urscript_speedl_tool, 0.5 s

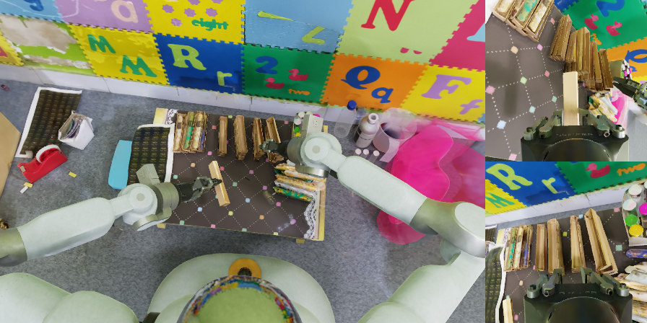R 76 1128 524, -40 82 41, 89 46 -4, 30. L -68 1133 411, 60 68 43, 66 -72 22, 27. Camera 1249, 1 92 39, 100 -1 0

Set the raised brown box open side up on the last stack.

speedl(in_tool([-0.148, -0.011, -0.108, 1.24, 0.16, 0.62]), a=5) # right
rq_move(152) # right
speedl(in_tool([-0.022, 0.152, 0.065, -1.18, -0.11, -0.21]), a=5) # left
rq_move(196) # left
